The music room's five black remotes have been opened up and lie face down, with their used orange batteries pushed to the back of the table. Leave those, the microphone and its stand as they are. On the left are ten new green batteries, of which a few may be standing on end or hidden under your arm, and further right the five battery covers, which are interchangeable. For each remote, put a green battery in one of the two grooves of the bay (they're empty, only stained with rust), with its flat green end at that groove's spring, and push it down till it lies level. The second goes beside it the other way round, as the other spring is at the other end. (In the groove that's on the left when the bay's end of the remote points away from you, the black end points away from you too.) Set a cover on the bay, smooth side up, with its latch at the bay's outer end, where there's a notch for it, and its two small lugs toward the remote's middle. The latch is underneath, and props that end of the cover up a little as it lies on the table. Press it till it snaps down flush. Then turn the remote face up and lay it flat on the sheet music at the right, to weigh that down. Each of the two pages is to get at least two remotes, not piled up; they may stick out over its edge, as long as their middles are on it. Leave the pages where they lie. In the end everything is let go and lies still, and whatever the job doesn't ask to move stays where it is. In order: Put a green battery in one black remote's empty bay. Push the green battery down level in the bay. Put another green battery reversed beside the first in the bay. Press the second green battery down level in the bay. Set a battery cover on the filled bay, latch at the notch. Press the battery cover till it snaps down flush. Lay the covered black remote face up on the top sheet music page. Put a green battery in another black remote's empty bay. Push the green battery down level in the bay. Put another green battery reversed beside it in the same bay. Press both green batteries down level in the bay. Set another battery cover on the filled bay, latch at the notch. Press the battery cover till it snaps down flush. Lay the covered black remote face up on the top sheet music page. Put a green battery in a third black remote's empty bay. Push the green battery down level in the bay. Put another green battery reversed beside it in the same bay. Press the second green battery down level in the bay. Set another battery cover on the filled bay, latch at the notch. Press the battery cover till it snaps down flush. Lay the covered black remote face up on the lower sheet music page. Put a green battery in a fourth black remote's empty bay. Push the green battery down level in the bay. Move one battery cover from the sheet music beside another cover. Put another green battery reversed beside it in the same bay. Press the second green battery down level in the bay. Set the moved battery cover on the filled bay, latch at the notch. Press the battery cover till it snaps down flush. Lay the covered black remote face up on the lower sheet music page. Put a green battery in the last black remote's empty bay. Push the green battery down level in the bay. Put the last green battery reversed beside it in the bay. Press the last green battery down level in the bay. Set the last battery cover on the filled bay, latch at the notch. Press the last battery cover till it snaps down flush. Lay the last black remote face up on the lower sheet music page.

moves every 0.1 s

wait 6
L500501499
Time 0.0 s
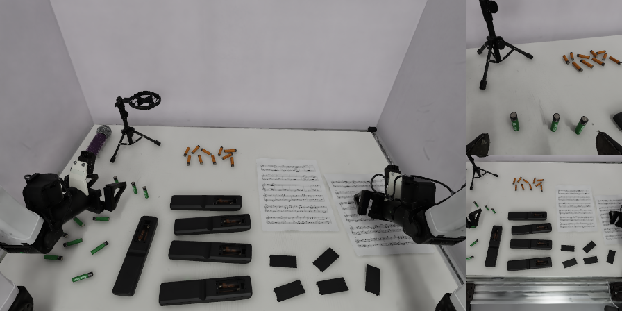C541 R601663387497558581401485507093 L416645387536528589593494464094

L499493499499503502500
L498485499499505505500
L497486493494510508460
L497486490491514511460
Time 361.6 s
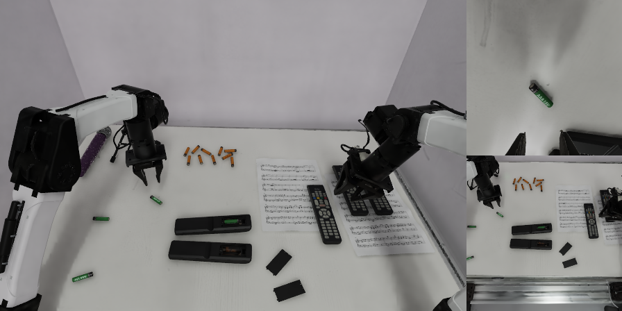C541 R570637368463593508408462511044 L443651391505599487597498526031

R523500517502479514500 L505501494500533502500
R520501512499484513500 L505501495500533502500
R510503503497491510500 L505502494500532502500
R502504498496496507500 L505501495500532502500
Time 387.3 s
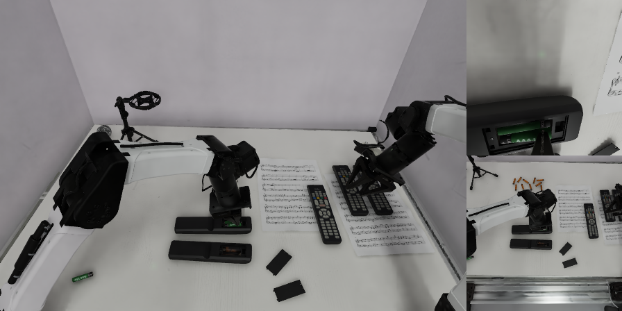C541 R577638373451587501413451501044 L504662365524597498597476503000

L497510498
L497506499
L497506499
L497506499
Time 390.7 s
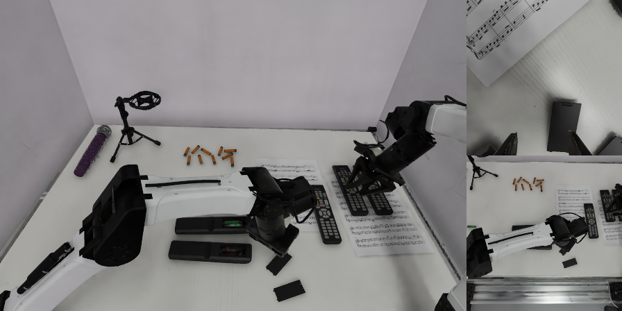C541 R577638373451587501413451501044 L526659346520596519576497435046

L518494493508508494500
L517491496508506494500
L514491497506505495500
L512491496506503495500
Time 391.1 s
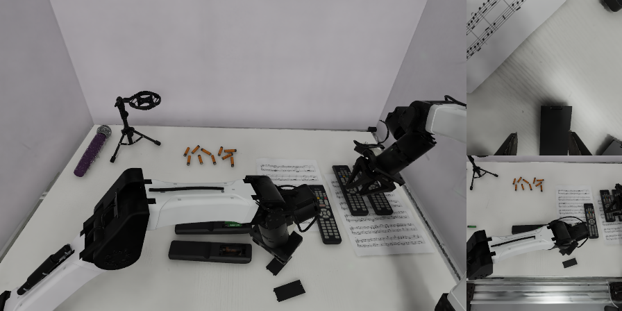C541 R577638373451587501413451501044 L528661344522595521573498431046

L509493494505503496500
L509494493505502496500
L510490495504502496500
L511486497504502495500
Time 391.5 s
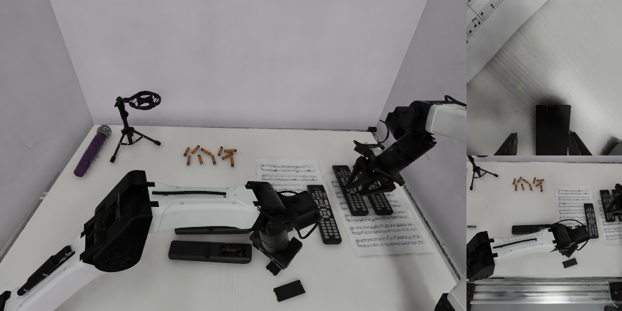C541 R577638373451587501413451501044 L528664343520596521572500431046

L510484499504501495500
L510483500504501494500
L510482500504501494500
L510482500504501494500
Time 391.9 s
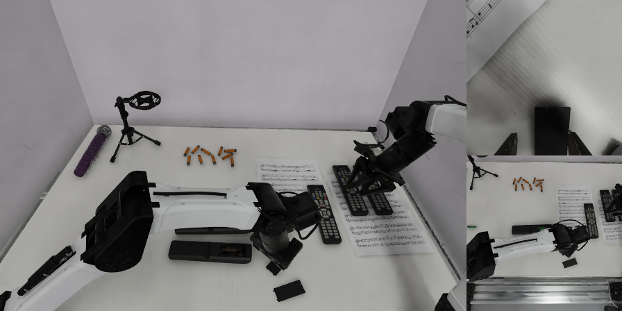C541 R577638373451587501413451501044 L529664343521595521572499430046

L508483499504501495500
L506484499503501496500
L504484500503501497500
L503483501502500497500
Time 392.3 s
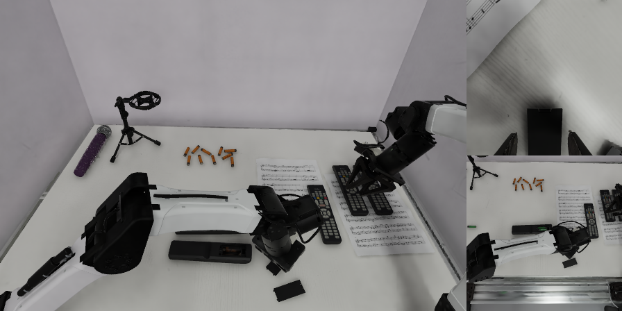C541 R577638373451587501413451501044 L530664342523595523571500430046

L502484503502500497500
L502489502
L500496501
L499503500
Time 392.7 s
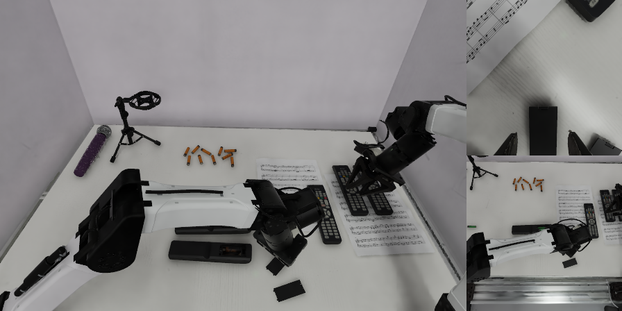C541 R577638373451587501413451501044 L531659343526593525571499430046

L498506500
L499505500
L499505500
L499505500
L499504500
L499504500
L499504500
L499504500
L498506498498501501500
L498508497498502502500
L498513497498502503500
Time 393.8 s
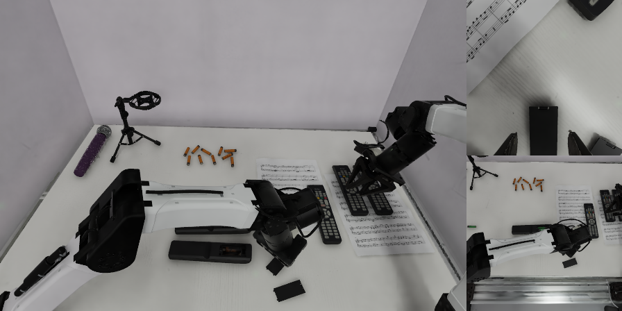C541 R577638373451587501413451501044 L531659343526593525570499429046

L498517497497501503500
L498519497497501503500
L499521497497500503500
L499521498497500503500
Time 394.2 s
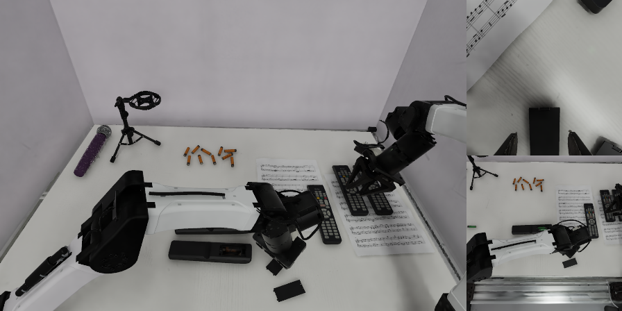C541 R577638373451587501413451501044 L531662343524594524570500429046

L499520498498500502500
L500519498
L501515499
L501515498498500501500
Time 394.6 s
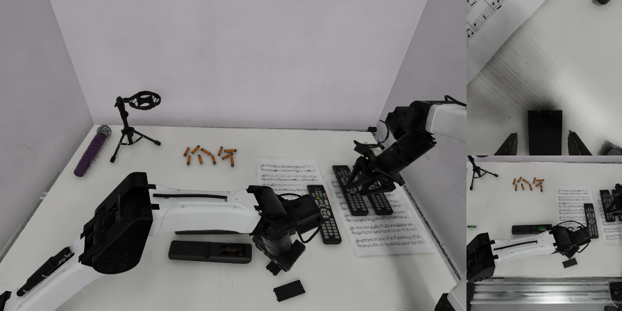C541 R577638373451587501413451501044 L530664342523594524570501429046

L501516498
L500515498497500502500
L500513498
L501509498
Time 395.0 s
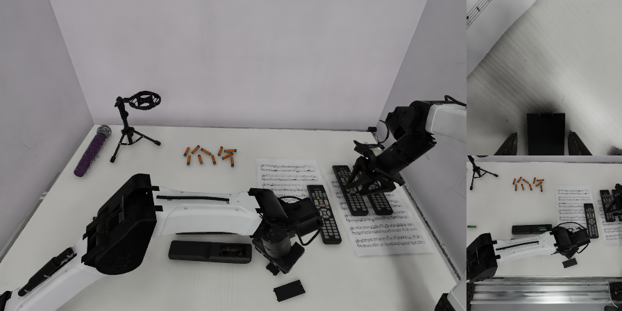C541 R577638373451587501413451501044 L530666342522595523570502429046

L502506499
L502505499
L502505499
L502503500
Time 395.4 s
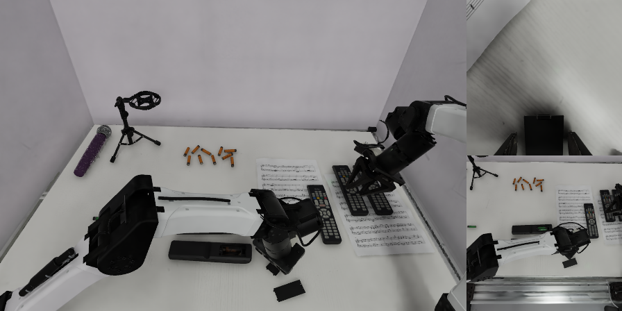C541 R577638373451587501413451501044 L530667342522595522570501428046

L501503500
L500503499
L499502499
L498502499
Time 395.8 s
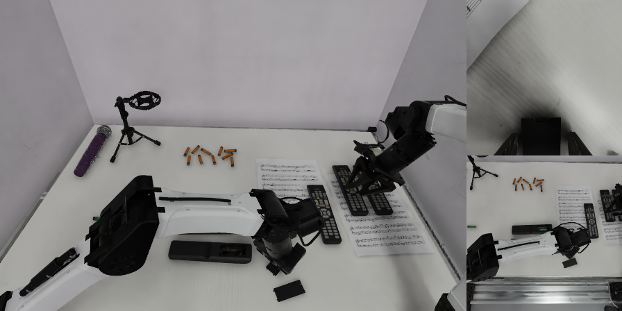C541 R577638373451587501413451501044 L531667342522595522570500428046

L498502500
L498502499
L498502499
L498502499
L498502500
L498502500500500501479
L498502500500500501479
L498502499500500501487
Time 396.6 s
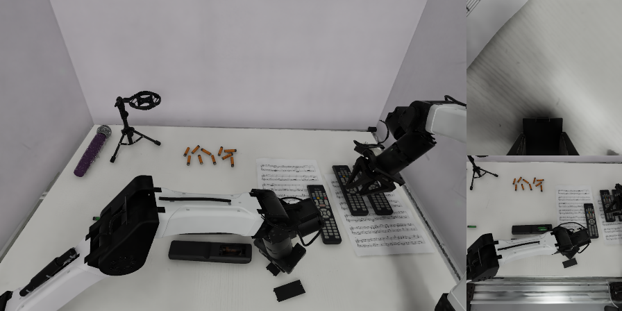C541 R577638373451587501413451501044 L531667342522595522570500428030

L498502500
L498502500
L498502500
L500496501501500500506
L502489501501500499500
L503465502502501497500
L503441502502502495500
L498431507503507495500
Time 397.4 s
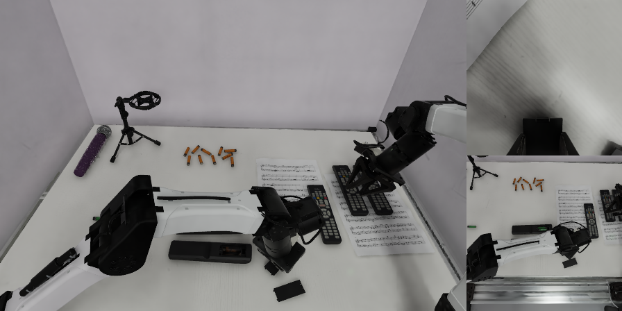C541 R577638373451587501413451501044 L530665341520596521569501428030

L494426512504513494500
L486434519505520494500
L481439529506525492500
L476453533506528492500
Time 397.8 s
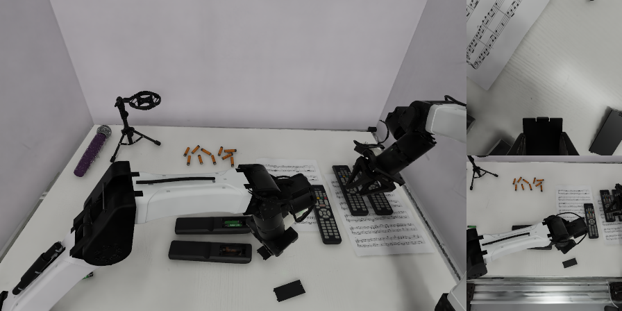C541 R577638373451587501413451501044 L524654346522596518557502418030

L477464534506531492500
L482470531507533491500
L486471529507534490500
L486470528507534489500
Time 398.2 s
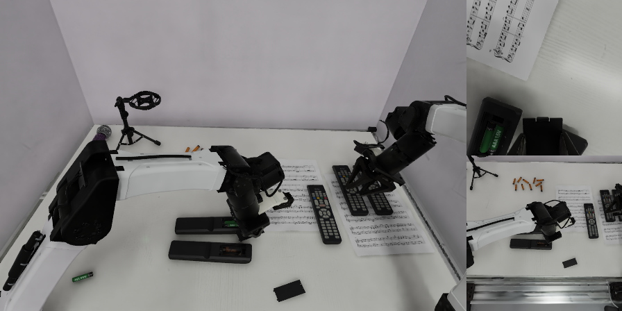C541 R577638373451587501413451501044 L512655355524597511535502406030

L487466528507534488500
L494466521507526488500
L496468518507522488500
L498472515506519488500
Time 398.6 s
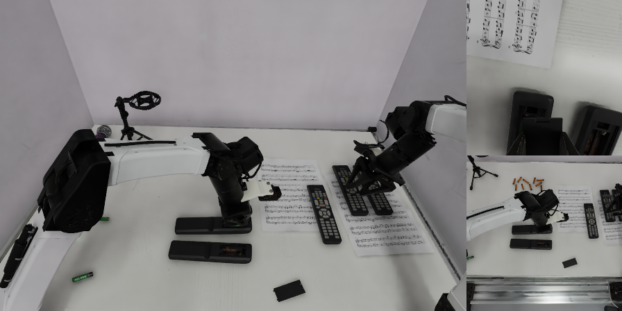C541 R577638373451587501413451501044 L506654362528596506514502401030

L498474514505517489500
L500477512504511490500
L502479511504506491500
L505483506503504492500
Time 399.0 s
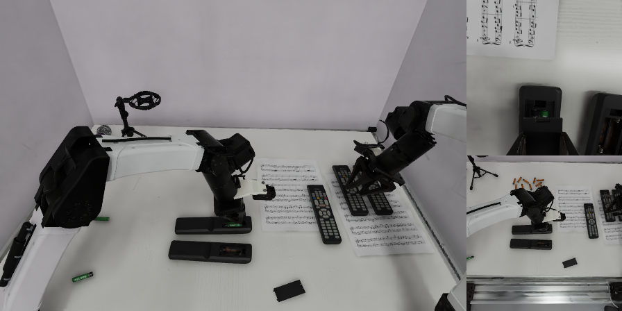C541 R577638373451587501413451501044 L503655365530595503506501400030

L507485504502503492500
L507486505502502493500
L505488505502501493500
L504491506501500494500
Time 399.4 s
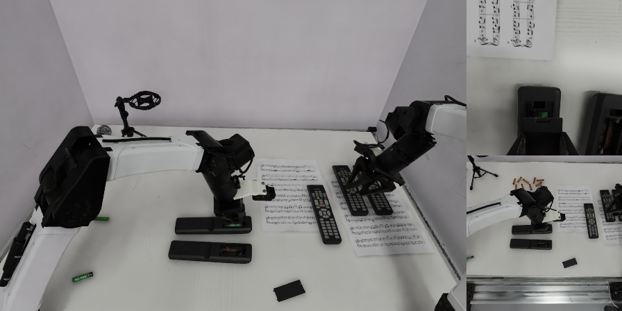C541 R577638373451587501413451501044 L503656365530595502505501400030

L504492505501500494500
L506489506502500494500
L506489505502501494500
L506489504502501494500
L506489504502501494500
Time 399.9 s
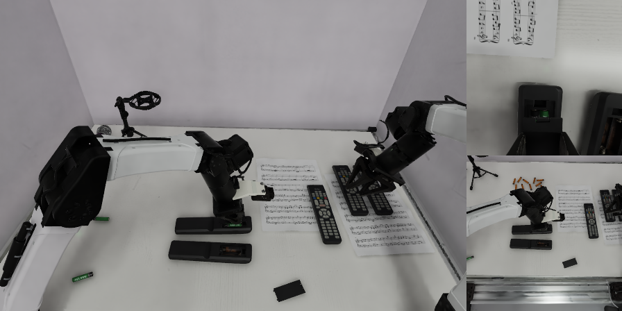C541 R577638373451587501413451501044 L503656365530595502506501400030

L506489504502501494500
L506488504502501495500
L505487504502501495500
L504488503502501496500
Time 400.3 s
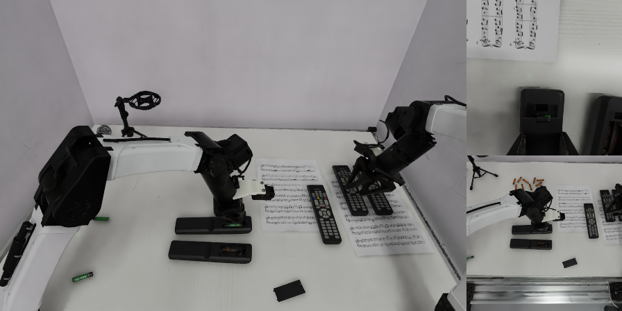C541 R577638373451587501413451501044 L504656366533594502506501400030

L503489502502501497500
L501490501
L500492500
L500496500
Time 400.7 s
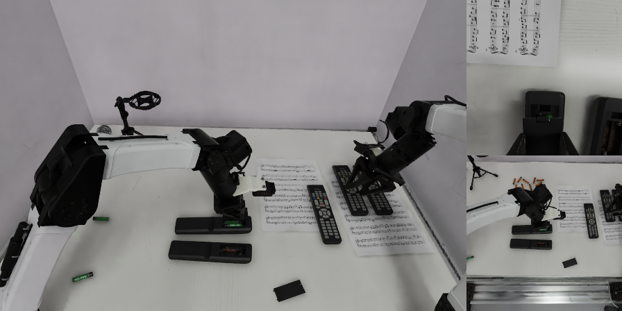C541 R577638373451587501413451501044 L504653366536593504505502400030

hold
L499503499
L499503499
L499503499
L499503499
L499503499
L499503499
L499503499
L499503499
L499503499
L499505499500502502500
L498507499501504502500
L498512500501505503500
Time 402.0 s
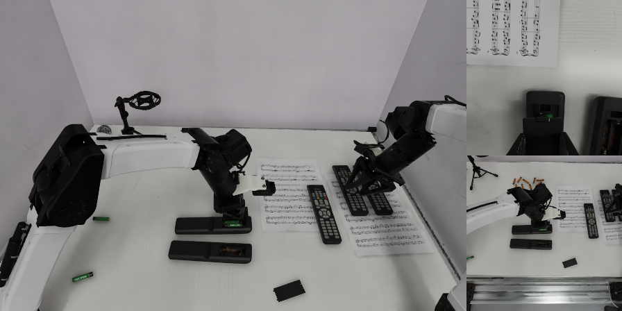C541 R577638373451587501413451501044 L504653366536593504503503400030

L498517500501505503500
L499518500500504504500
L499521500499503504500
L500522501499502504500
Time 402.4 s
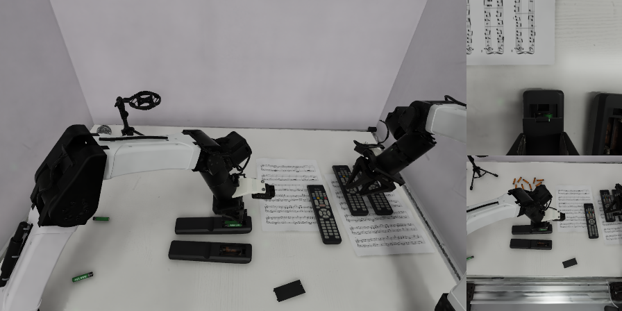C541 R577638373451587501413451501044 L504655366534594503500503400030

L500521501499501503500
L501519502
L501516502
L501517502499500502500
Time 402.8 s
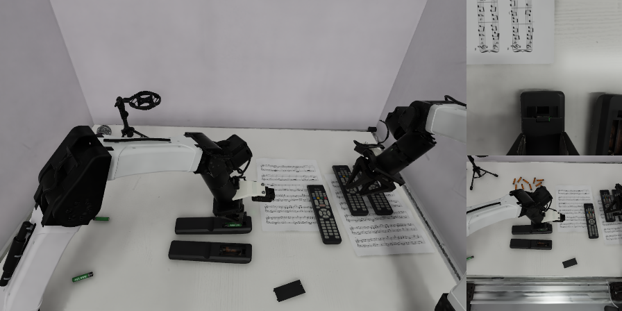C541 R577638373451587501413451501044 L504657366534594502499503400030

L500518502499500503500
L501517502
L501514502
L502510502
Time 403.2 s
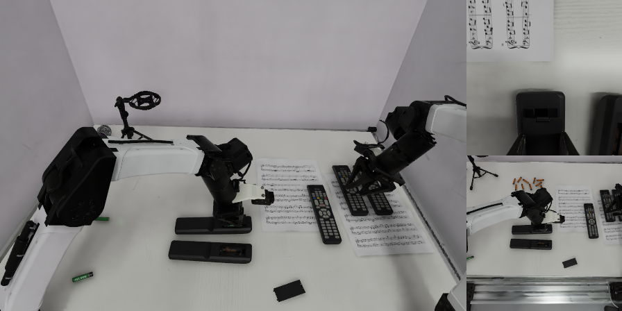C541 R577638373451587501413451501044 L504659366532595501499502400030

L502508503
L502508503
L502508503
L502507503
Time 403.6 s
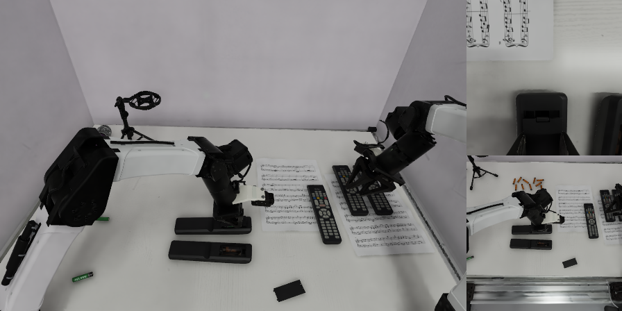C541 R577638373451587501413451501044 L503661366531595501499501400030

L502503503
L503499503
L502498503
L502498502
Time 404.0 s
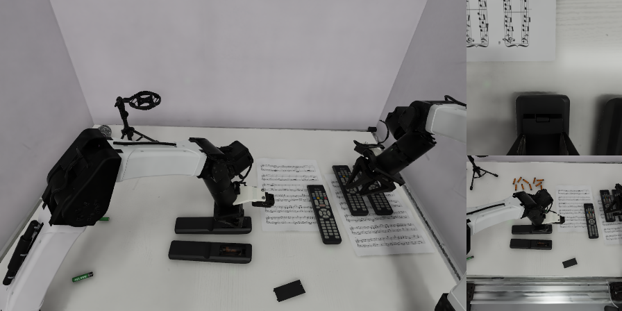C541 R577638373451587501413451501044 L504662366531595501499501400030

L501498502
L501498501
hold
hold
